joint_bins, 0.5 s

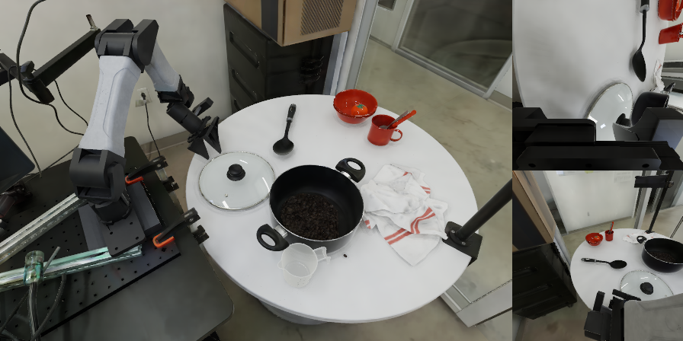R joints 50 151 87 -29 41 11, 307 207 43, 47 -45 -75, 47 -59 65, 66. Camera 83 -450 697, 35 57 -74, 84 -54 -3

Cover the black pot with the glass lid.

111 84 117 104 80 110 227
